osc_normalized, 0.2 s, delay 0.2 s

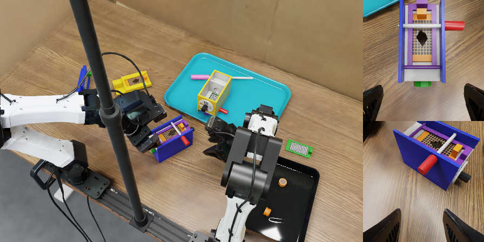R 260 -69 108, -16 75 -65, 98 19 -3, 42. L 188 101 144, 44 -23 -87, -44 -90 1, 87. Camera -259 -285 1067, 48 29 -83, 51 -86 -1

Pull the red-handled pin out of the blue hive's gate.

[-0.045, -0.005, 0.001, 0.061, 0.087, -0.198, -0.04, 0.000, 0.003, 0.000, 0.000, 0.000, 0.000, -0.95]
